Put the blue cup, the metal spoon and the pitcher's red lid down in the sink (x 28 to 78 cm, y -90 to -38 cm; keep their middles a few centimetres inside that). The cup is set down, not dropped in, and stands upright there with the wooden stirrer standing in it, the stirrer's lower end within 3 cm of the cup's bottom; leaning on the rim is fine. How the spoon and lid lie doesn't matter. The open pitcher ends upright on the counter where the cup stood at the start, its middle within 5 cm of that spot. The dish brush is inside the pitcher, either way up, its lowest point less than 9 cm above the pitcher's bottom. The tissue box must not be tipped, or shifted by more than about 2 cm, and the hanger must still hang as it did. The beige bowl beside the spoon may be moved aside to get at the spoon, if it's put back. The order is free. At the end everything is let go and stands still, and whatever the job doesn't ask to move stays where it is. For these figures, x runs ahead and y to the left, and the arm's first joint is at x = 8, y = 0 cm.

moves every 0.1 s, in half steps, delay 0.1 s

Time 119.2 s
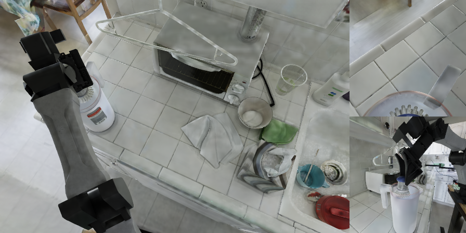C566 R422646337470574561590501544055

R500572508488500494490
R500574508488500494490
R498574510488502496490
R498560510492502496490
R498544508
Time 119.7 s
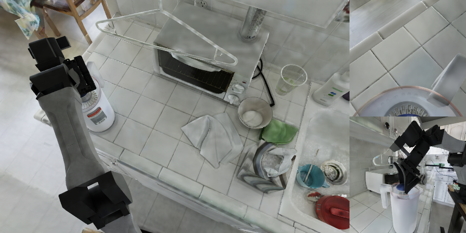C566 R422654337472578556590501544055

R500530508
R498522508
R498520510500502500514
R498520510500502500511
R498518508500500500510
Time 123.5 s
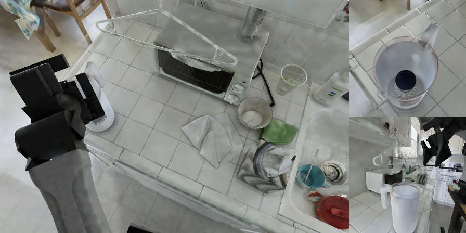C566 R437628307469570564590500544073

R498506504
R498506504
R498506504
R498506504
R498506504
R498506504
R498506504
R498504504
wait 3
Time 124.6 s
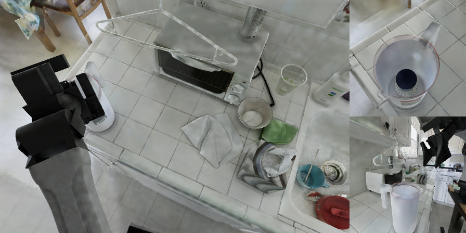C566 R437629308469571563590501544073

hold
hold
hold
hold
hold
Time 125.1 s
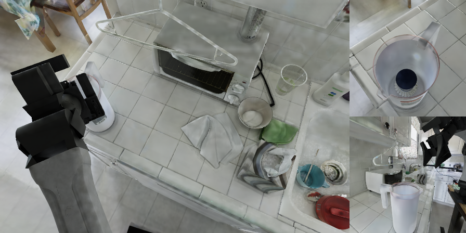C566 R437629308469571563590501544073

hold
hold
hold
hold
hold
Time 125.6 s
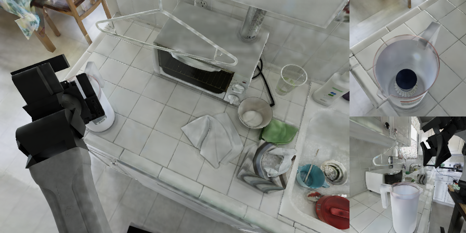C566 R437629308469571563590501544073

hold
hold
hold
hold
hold
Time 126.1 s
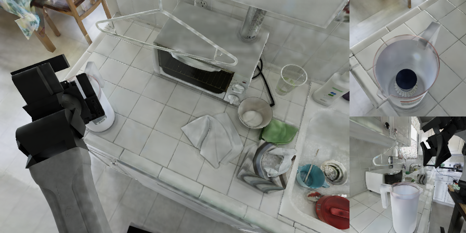C566 R437629308469571563590501544073

done
